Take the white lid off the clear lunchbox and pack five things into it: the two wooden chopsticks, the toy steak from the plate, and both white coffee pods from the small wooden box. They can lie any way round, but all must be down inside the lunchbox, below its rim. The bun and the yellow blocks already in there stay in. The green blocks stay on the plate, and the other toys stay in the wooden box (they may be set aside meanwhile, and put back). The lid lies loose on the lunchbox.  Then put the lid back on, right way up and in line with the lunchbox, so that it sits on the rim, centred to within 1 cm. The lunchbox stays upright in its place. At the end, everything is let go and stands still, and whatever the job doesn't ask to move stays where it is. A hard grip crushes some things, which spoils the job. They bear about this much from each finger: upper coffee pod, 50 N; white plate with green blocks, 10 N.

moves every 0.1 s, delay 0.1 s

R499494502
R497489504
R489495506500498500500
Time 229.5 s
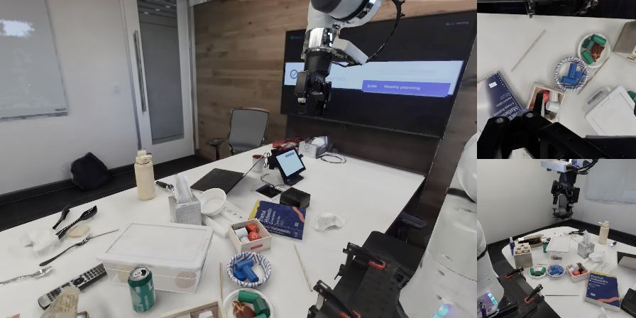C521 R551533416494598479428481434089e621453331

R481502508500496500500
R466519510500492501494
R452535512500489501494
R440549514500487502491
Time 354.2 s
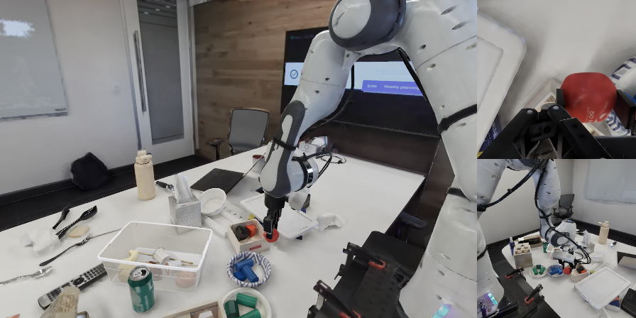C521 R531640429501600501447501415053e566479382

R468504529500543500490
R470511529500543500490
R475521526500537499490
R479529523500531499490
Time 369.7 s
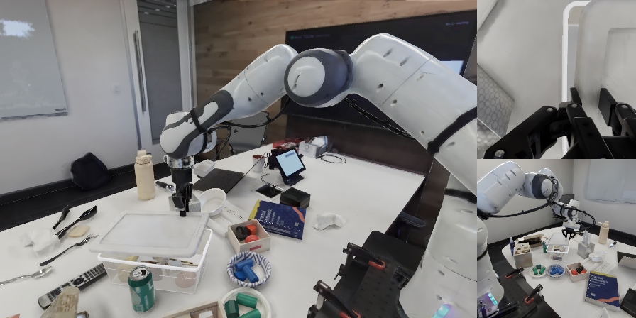C521 R455623430505599487486488402025e544506382

R504491503502498497490
R503494501
R503496500
R503498499
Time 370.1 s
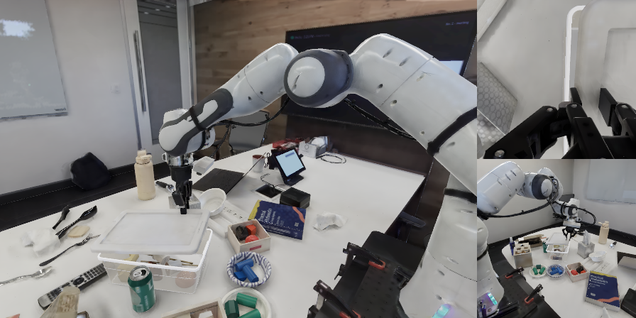C521 R456621431508599488488489401025e544507382

R503499500
R502499500
R502499500
R502498499
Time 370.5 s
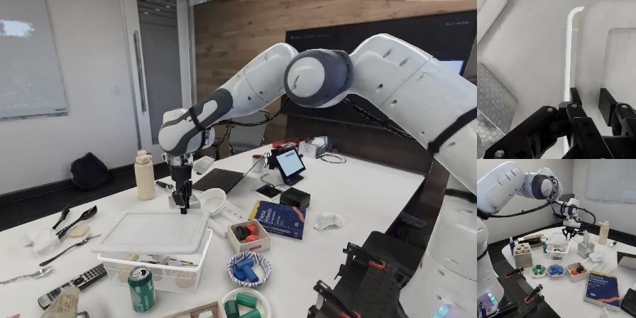C521 R456622431508599489488490401025e544507382

R502498499
R502499498
R502499498
R502500498
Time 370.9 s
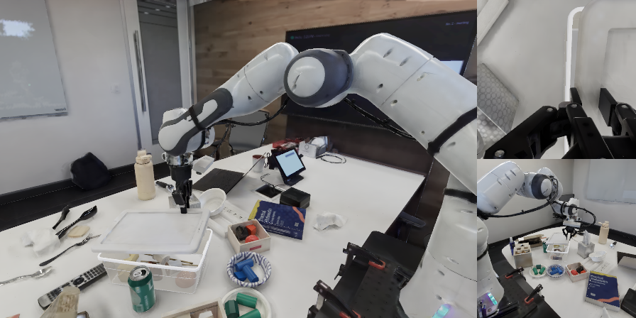C521 R456621431508599489487490401025e544506381

R502500499
hold
hold
hold
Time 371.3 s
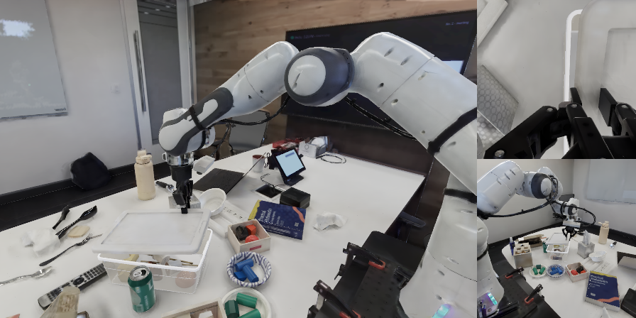C521 R457621431508599489487490401025e544506381

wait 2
R498506500
R498511500
R498516500
R496520500
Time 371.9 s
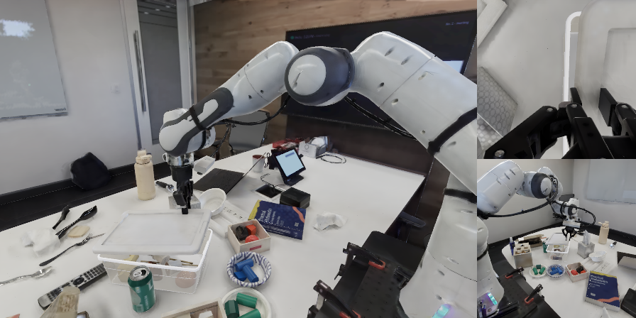C521 R457622430509599488487489401025e544506381

R495523502
R493525502500501502490
R493523503
R493520503
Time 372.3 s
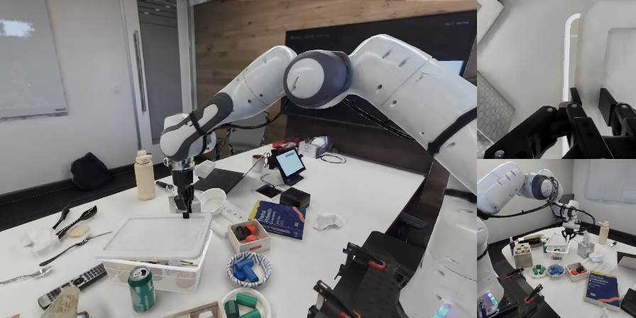C521 R458626429509599488487489401025e544507382

R492518504
R492516504
R492513505
R493511506
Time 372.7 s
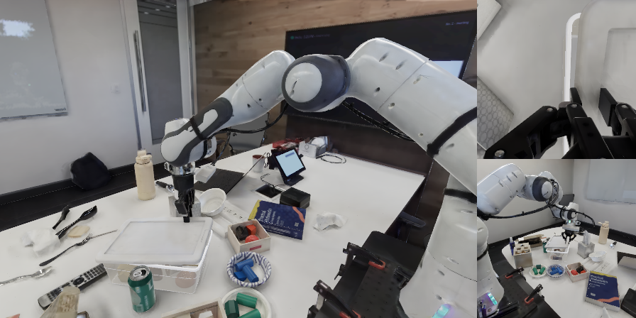C521 R458629429509599488487489401025e544509382

R494510506
R494510507
R495510507
R495510507
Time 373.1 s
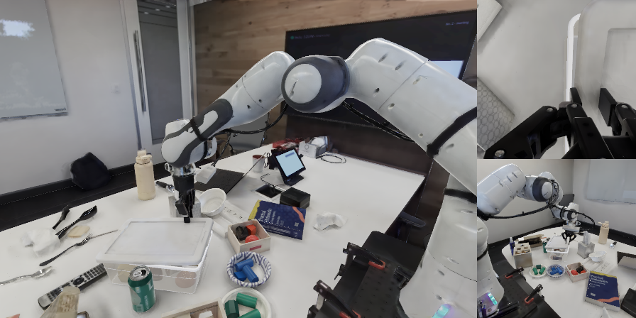C521 R459630430509599488487489401025e543509382

R496513506
R497516505
R498519504
R498521503
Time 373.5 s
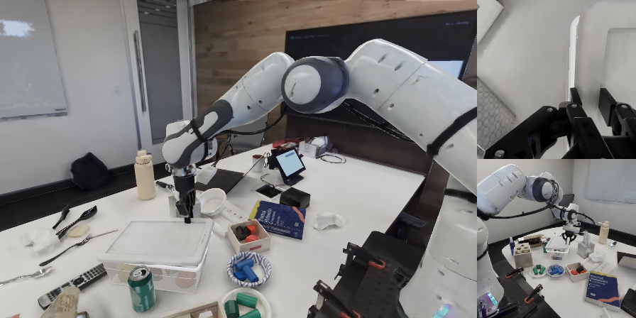C521 R459631430509599488486490401025e543510382

R498520503
R498519504
R497517504
R497517505
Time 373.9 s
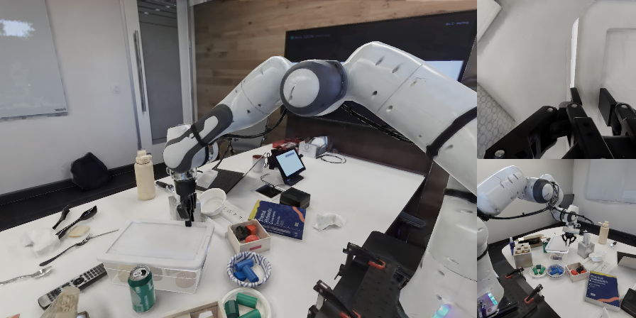C521 R460634430509599488486490401025e543511382

R497514505
R497512505
R496510505
R496510505
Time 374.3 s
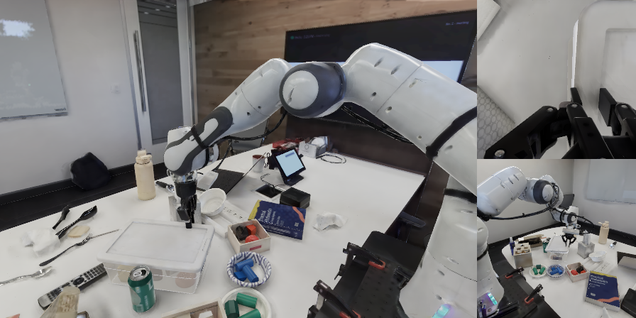C521 R460636430509599488486490401025e543512383

R496509505
R496509505
R496509505
R496507504
R496505503
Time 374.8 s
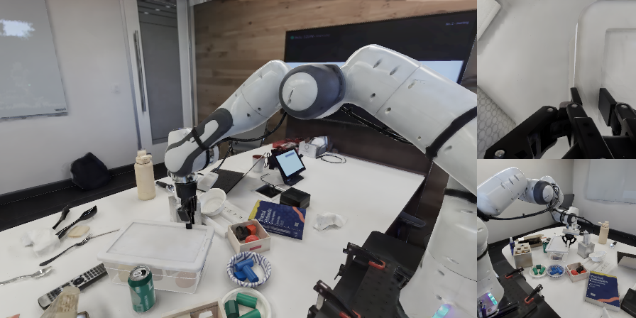C521 R460638431509599489486490401024e543513383

R496502501
R497502499
R498501498
R499501497
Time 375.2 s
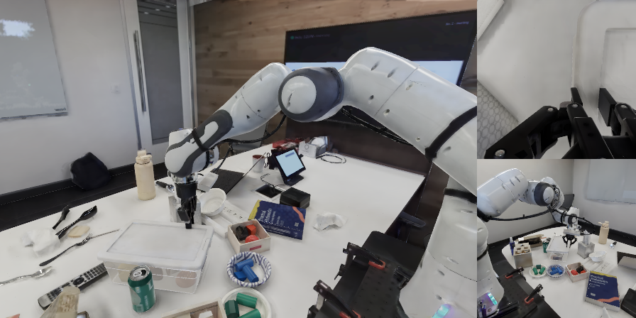C521 R459638432508599489487490401024e543514384

R500501497
R500501497
R500501497499500500521
R500501497499500500521
R499492498500500500521
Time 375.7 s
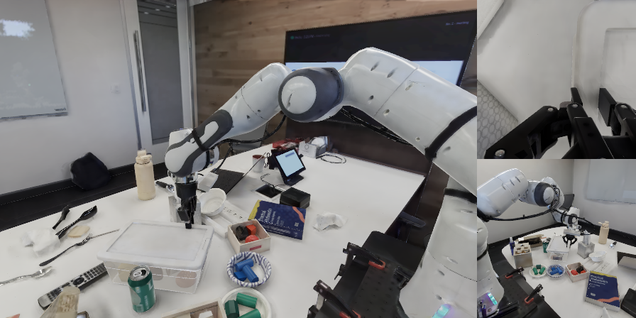C521 R459638432507599488487489401032e543514384

R499483499500500500513
R498468501
R498454504
R500440504
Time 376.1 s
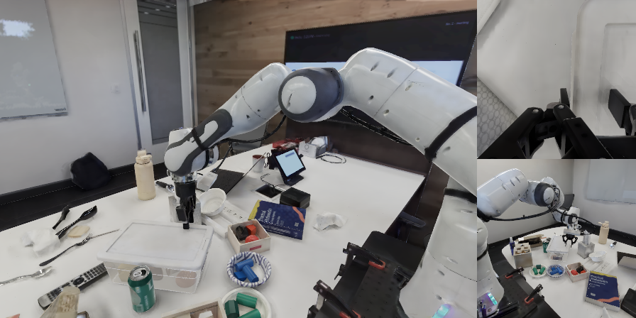C521 R457635433506599489487489401045e543513384

R502430504
R504435502
R506444501
R508462498
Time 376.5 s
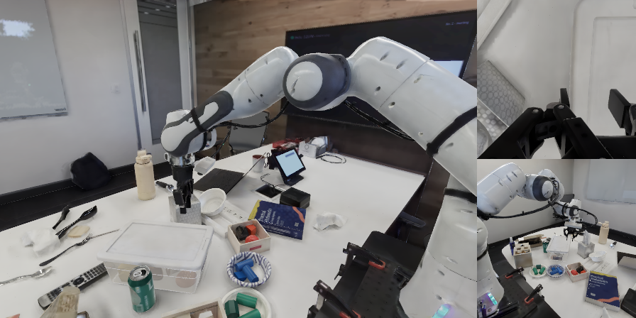C521 R455619435505599489486490401045e545507383

R508477497
R509486496
R509490496
R508490496
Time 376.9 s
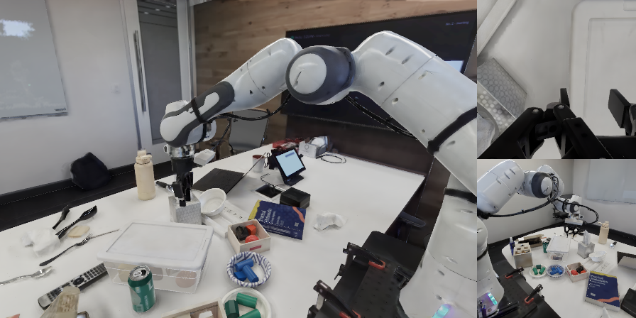C521 R455616435505599489486490401045e545505382

R508490496
R508490497
R506490497
R505493498
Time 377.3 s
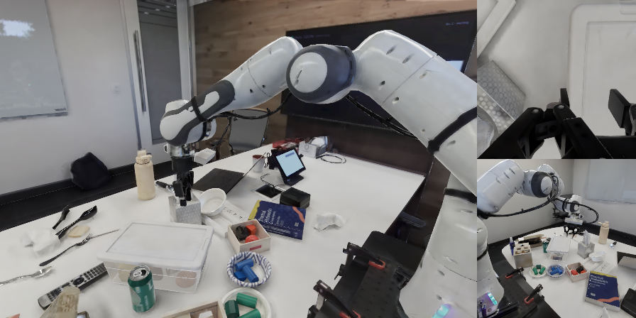C521 R456614434507599488486489402045e546504382

R504496499
R503500499
R502502500
R501503501
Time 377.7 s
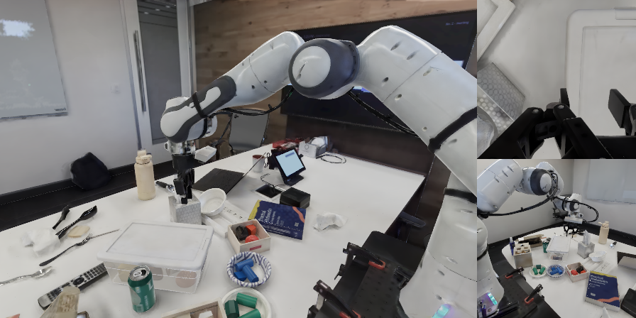C521 R457613434507599488487489402045e546502382

R499502502
R498501503
R498500503
R497500503
R497500503
R497500502
R497500502
R498500502
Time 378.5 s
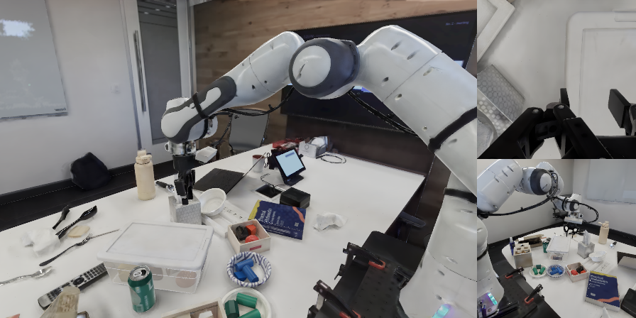C521 R458613434507599488486489402045e546502382

R498501501
R499501501
hold
hold
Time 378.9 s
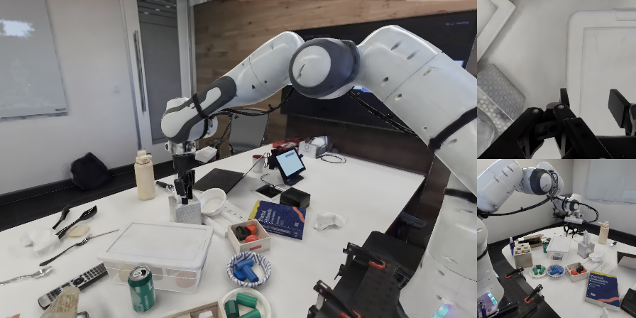C521 R457613434507599488486489402045e547502382

hold
hold
hold
hold
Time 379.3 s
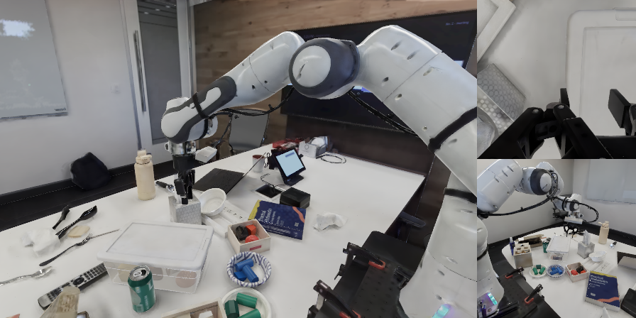C521 R457613434507599488486489402045e547502382

hold
hold
hold
hold
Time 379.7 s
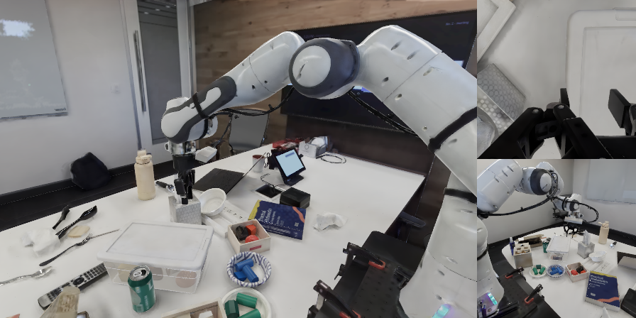C521 R457613434507599488486489402045e547502382

done
